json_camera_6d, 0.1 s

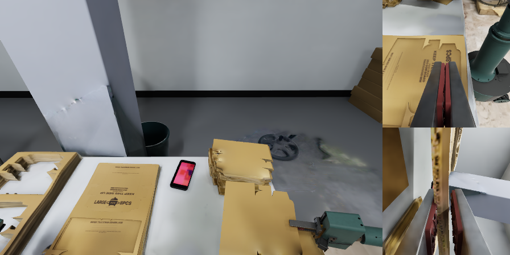R 309 293 549, -95 0 30, -20 -73 -65, 8. L -399 306 408, 84 43 34, 3 58 -81, 0. Base. Camera 682, 0 -81 -58
{"right": {"position": [0.309, 0.293, 0.549], "rotation": [-0.219, 0.682, -0.698, -0.201, -0.731, -0.652], "gripper": 0.008}, "left": {"position": [-0.399, 0.306, 0.408], "rotation": [0.546, -0.689, -0.477, 0.030, 0.585, -0.811], "gripper": 0.000}, "base": [0.000, 0.000, 0.000]}

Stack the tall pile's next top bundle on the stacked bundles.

{"right": {"position": [0.341, 0.311, 0.540], "rotation": [-0.126, 0.656, -0.745, -0.249, -0.747, -0.616], "gripper": 0.000}, "left": {"position": [-0.399, 0.306, 0.408], "rotation": [0.546, -0.689, -0.476, 0.031, 0.585, -0.811], "gripper": 0.000}, "base": [0.000, 0.000, 0.001]}
